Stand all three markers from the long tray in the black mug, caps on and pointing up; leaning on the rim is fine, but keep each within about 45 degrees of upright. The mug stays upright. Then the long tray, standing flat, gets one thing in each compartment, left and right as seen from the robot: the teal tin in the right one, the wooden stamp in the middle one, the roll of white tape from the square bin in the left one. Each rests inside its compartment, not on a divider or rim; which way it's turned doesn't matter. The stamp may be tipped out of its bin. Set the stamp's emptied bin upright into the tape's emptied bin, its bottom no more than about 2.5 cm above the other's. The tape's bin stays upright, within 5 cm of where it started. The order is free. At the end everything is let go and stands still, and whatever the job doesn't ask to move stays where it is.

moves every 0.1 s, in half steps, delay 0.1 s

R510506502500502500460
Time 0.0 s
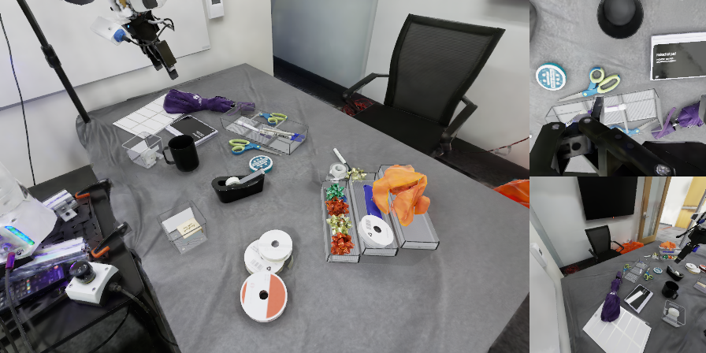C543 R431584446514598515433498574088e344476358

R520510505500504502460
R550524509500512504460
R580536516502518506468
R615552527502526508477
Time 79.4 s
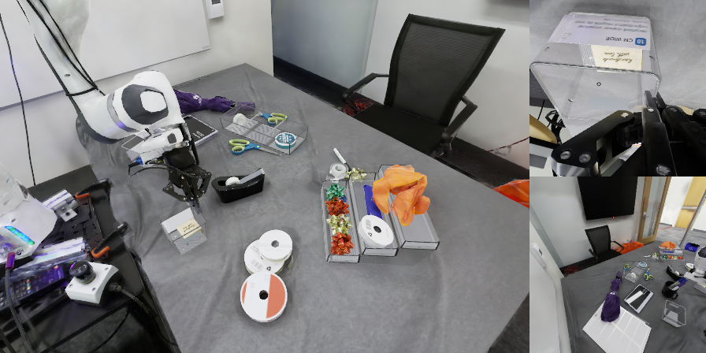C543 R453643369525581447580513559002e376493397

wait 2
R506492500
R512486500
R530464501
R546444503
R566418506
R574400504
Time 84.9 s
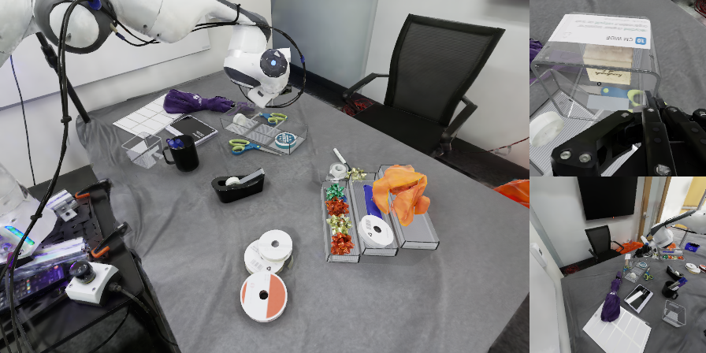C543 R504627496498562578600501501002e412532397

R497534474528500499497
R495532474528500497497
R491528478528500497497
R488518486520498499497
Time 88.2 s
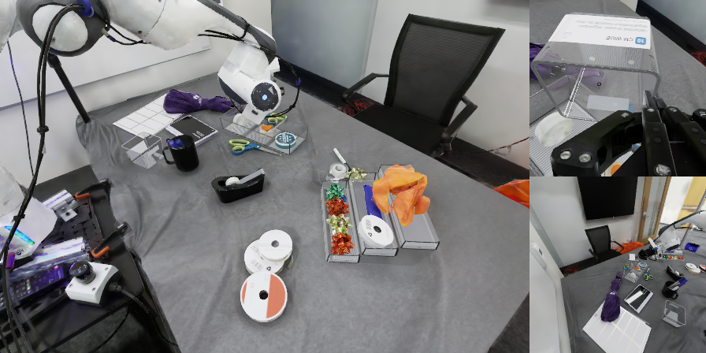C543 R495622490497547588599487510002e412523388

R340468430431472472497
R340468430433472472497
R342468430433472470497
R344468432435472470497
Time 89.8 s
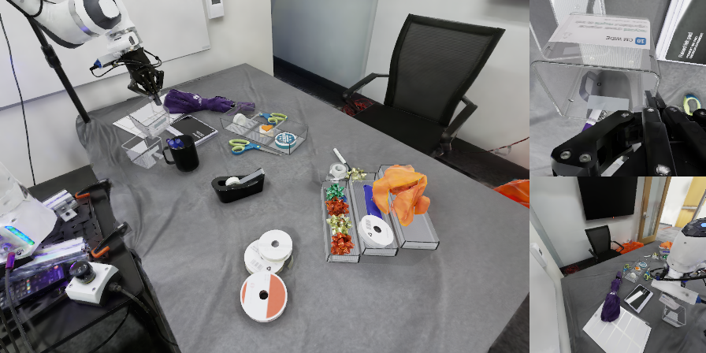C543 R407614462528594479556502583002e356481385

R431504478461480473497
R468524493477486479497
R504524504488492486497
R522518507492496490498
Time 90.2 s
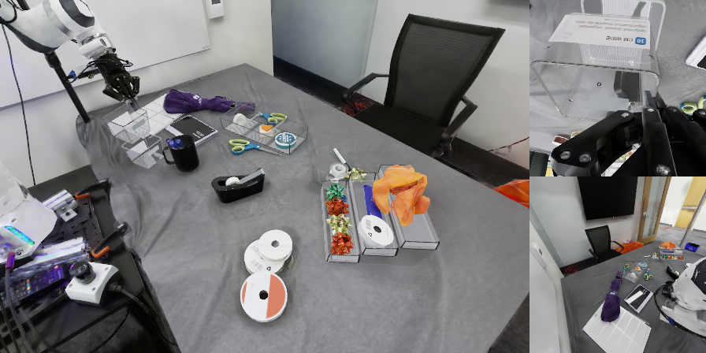C543 R393615457540585466549512587002e351482388

R522506511494498492498
R520498515496498492497
R520494519498498492498
R520494519498498492497
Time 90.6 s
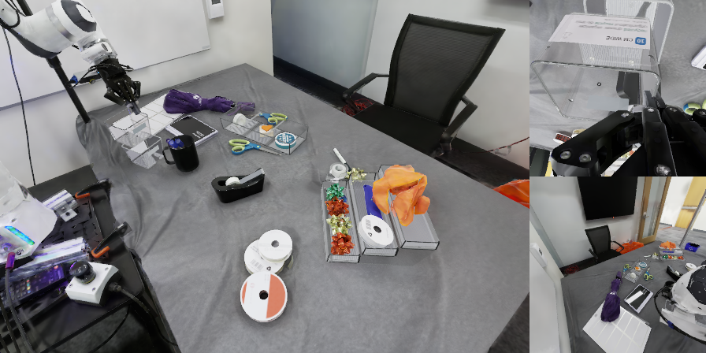C543 R393617456542584464548513587002e351483390

R516496516498498494497
R510498512
R504502508
R500502504
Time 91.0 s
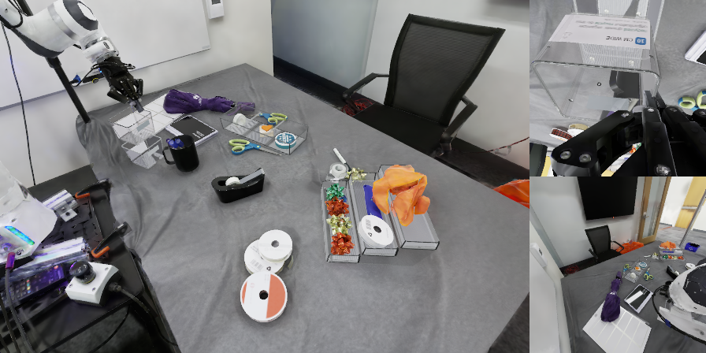C543 R396616457544582464548512587002e351483391

hold
hold
hold
hold
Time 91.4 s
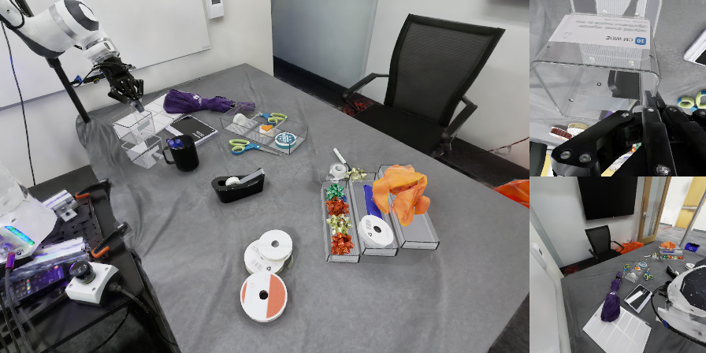C543 R396617458544582464548512587002e351484392

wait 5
R500528498
R500552498500502500497
R500572498500504500497
R500570502
R500570504
R502560510
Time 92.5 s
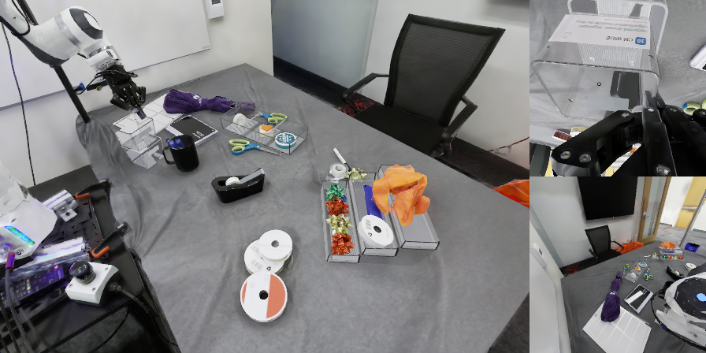C543 R396623456544581462550513586002e352486396

R504554512504502502497
R504548512
R504542512
R504538512
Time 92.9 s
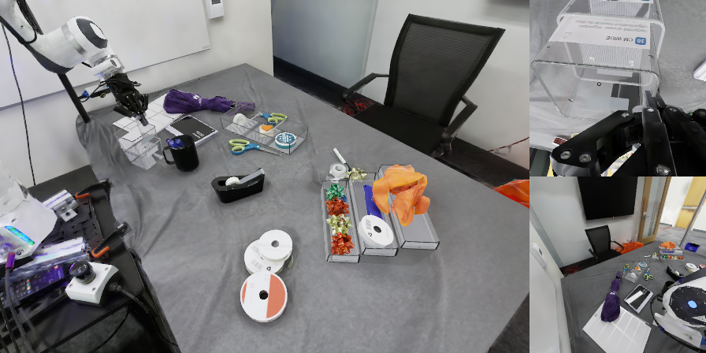C543 R395629456544581461550514585002e352488400

R504536512
R504530512
R504530512
R504530512
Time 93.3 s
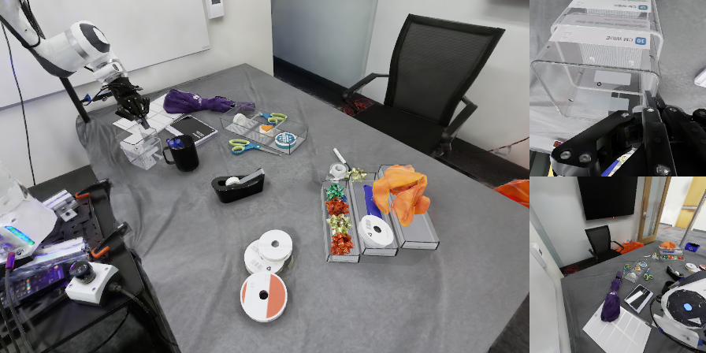C543 R395632456544581461551514585002e352490402

R504528512
R504524510
R504518510
R504516510
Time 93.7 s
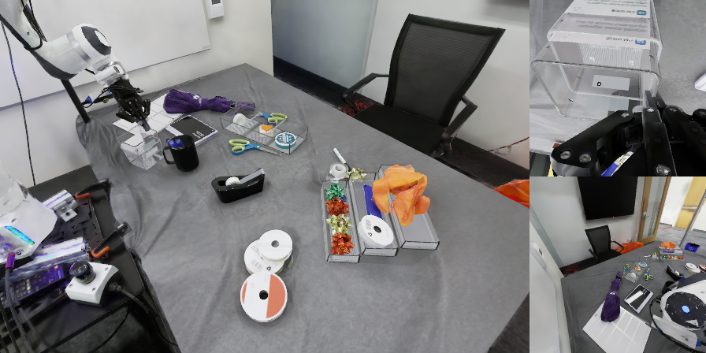C543 R395634456544581461551514585002e353491404

R504514510
R504514510
R506512508
R506510506
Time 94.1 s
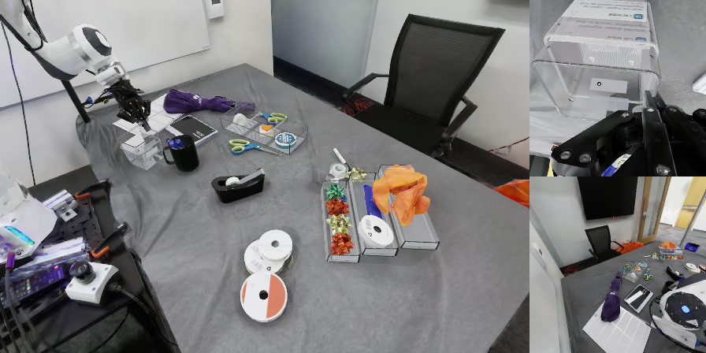C543 R395635457543582462550513585002e353491404

R504506504
hold
hold
hold
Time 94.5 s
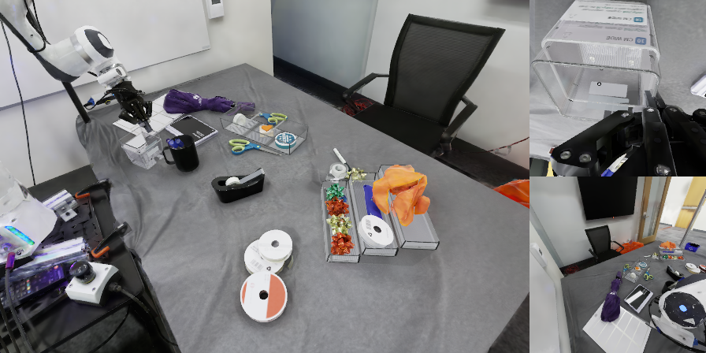C543 R396636458543582462550513585002e353492405

hold
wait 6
R500498498500500500517
R500498498500500500517
R500498498500502500516
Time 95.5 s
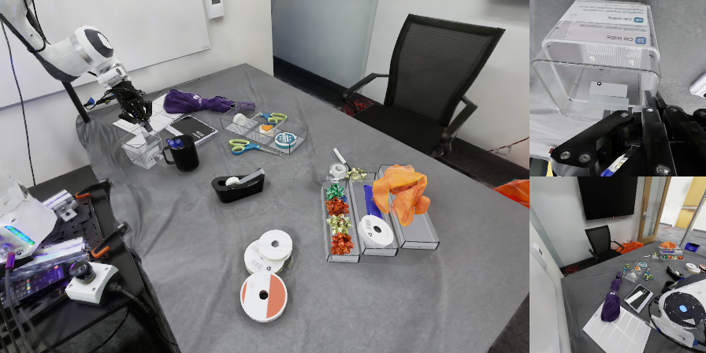C543 R396636458543582463550512586008e353492405

R500498498500500500507
hold
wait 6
R488462508
R475426519502500502500
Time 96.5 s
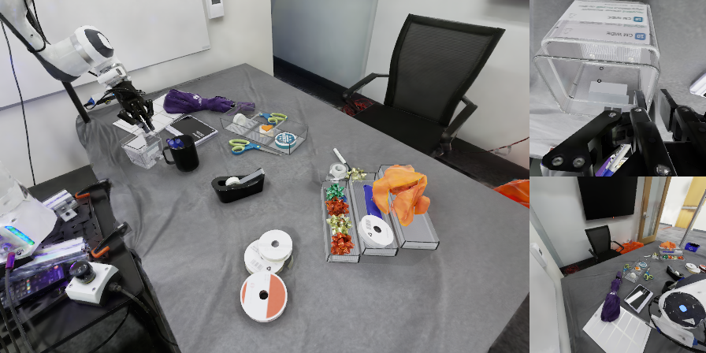C543 R396636458543582463550512586020e353491404

R471404519510498510540
R472394515517496520540
R474398501523496529540
R476404489527494535540
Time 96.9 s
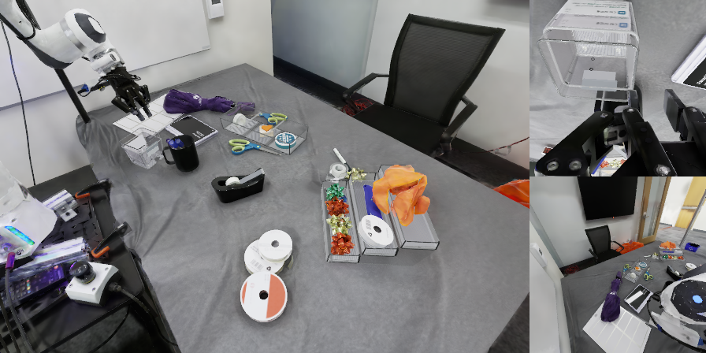C543 R394624464542585469549507587035e352486397

R476412485531492539540
R476416485533492539539
R480442483523494529531
R482468484514496518522
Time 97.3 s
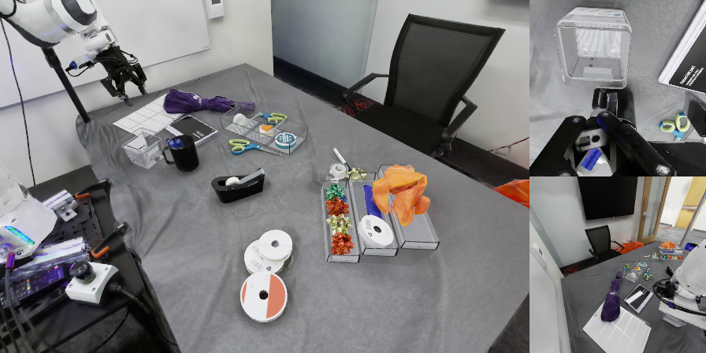C543 R393611465529594484545501589070e352480381

R484492486506496512513
R484506492504498510500
R488510496502498508500
R490508498502500508500
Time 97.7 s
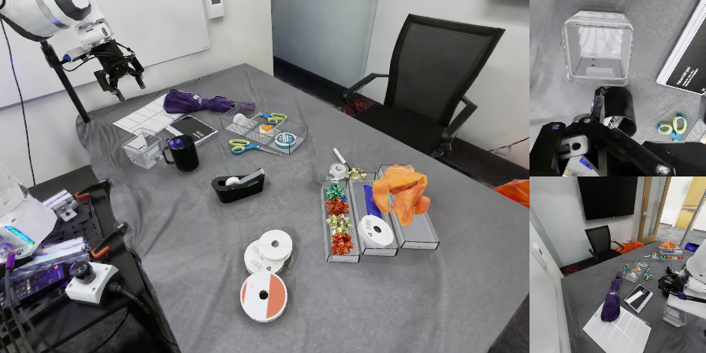C543 R391607463526596488544499590088e351478374

R494506498500500506500
hold
hold
hold
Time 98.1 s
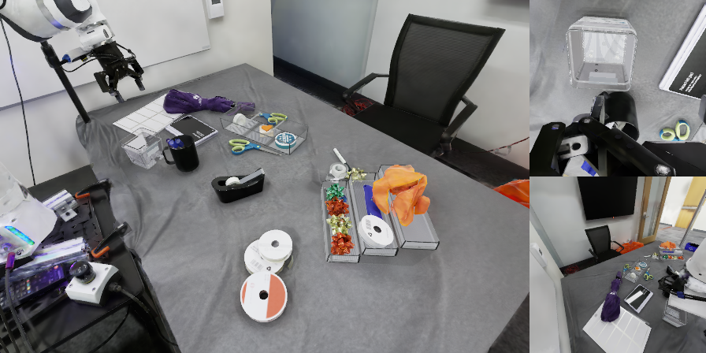C543 R391608463523597488544501590088e352478374

hold
hold
hold
hold
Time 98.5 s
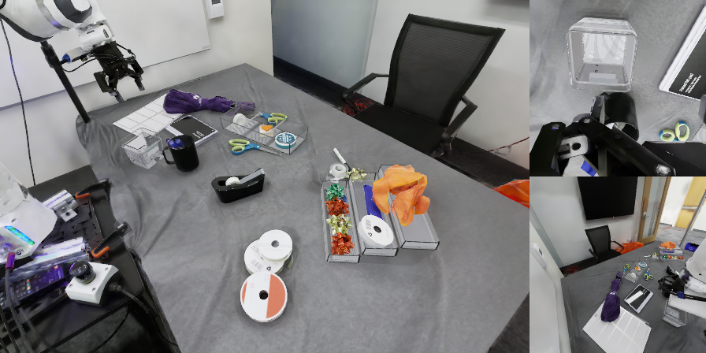C543 R390608463523597488544501590088e351478374

hold
hold
hold
hold
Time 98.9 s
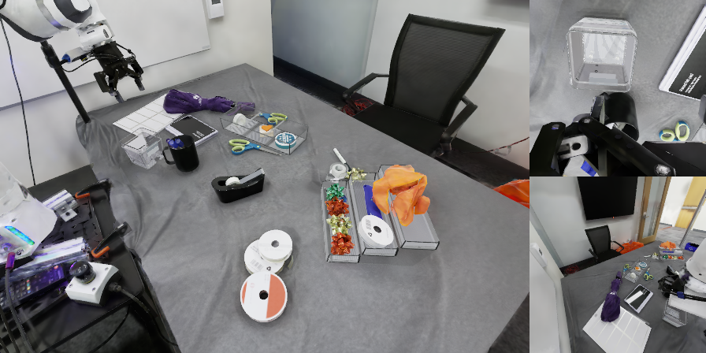C543 R390608463523597488544501590088e351478374

hold
hold
hold
hold
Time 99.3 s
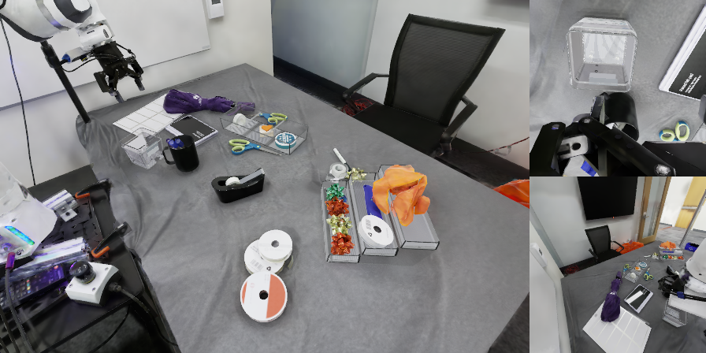C543 R390608463523597488544501590088e351478374

hold
hold
hold
hold
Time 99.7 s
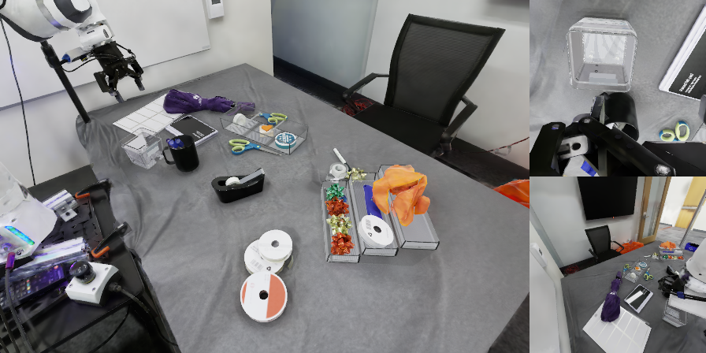C543 R390608463523597488544501590088e351478374

done
